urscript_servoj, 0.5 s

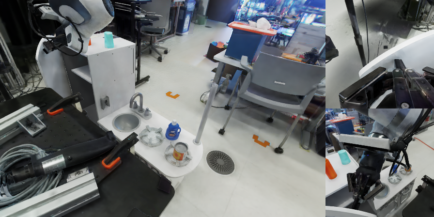R joints -2 41 34 -118 53 137 43, 392 442 401, -41 73 -55, 88 48 -1, 0. Camera 166 -335 675, 64 46 -61, 64 -76 10
servoj([-0.0267, 0.7215, 0.6013, -2.0512, 0.9179, 2.3845, 0.7448])
rq_move(254)

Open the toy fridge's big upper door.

servoj([0.0222, 0.6960, 0.6439, -2.1149, 1.0275, 2.4506, 0.6967])
rq_move(255)
